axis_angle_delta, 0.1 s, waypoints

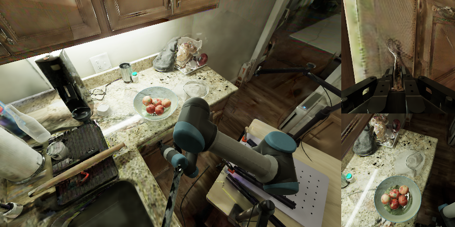R 539 232 -119, 77 -23 -59, -57 16 -81, 12. Camera 153 578 832, 41 -49 -77, -77 -64 0

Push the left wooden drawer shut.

position: 0.2 -0.1 0.1; rotation: 0.49 0.75 -0.44 0.6; gripper: 1.9
